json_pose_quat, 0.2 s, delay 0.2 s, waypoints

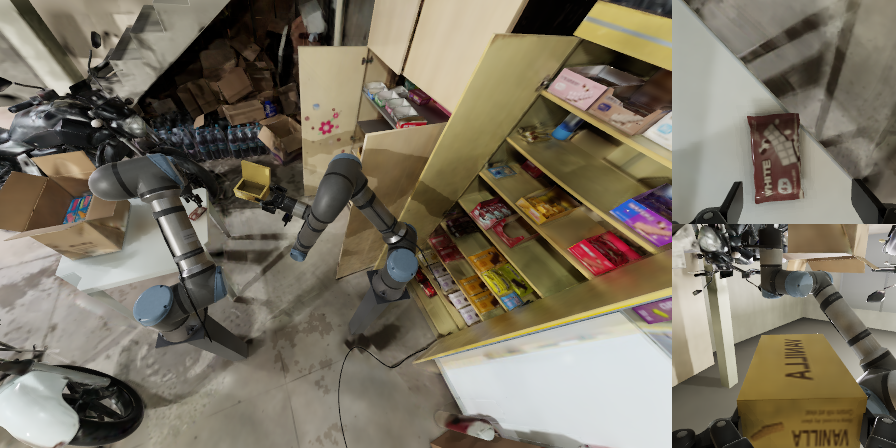R 434 99 432, 45 86 22, -88 47 -2, 79. L 716 525 91, -3 -5 -100, -57 -82 6, 88. Camera -324 -13 1188, 57 -20 -80, -21 -97 10
{"right": {"position": [0.434, 0.099, 0.432], "rotation": [0.671, -0.328, 0.533, 0.399], "gripper": 0.079}, "left": {"position": [0.716, 0.525, 0.091], "rotation": [0.028, 0.953, -0.301, -0.008], "gripper": 0.088}}

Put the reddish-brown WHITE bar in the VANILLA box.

{"right": {"rotation": [0.671, -0.332, 0.531, 0.396], "gripper": 0.062}, "left": {"position": [0.721, 0.541, 0.084], "rotation": [0.001, 0.956, -0.293, 0.000]}}
